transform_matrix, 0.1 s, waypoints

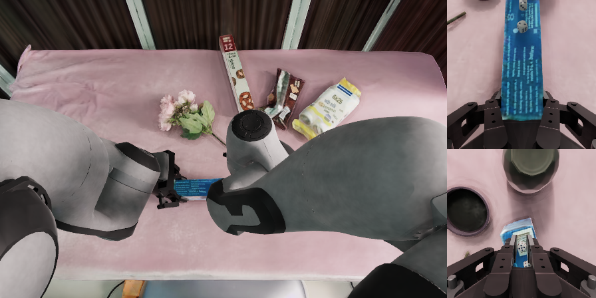R 383 -79 68, -1 0 -100, -95 30 0, 13. L 386 89 25, 0 -50 -86, -100 -1 0, 43. Camera 128 -33 872, 41 1 -91, -3 -100 -2
right matrix: -0.301 -0.954 -0.005 0.383 -0.954 0.301 -0.003 -0.079 0.004 0.004 -1.000 0.068; gripper: 0.013
left matrix: 0.007 -1.000 0.004 0.386 -0.864 -0.008 -0.503 0.089 0.503 0.000 -0.864 0.025; gripper: 0.043

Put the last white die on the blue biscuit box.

right matrix: -0.299 -0.954 -0.005 0.384 -0.954 0.299 0.002 -0.080 -0.001 0.006 -1.000 0.072; gripper: 0.033
left matrix: 0.014 -1.000 0.002 0.387 -0.867 -0.013 -0.498 0.089 0.498 0.005 -0.867 0.025
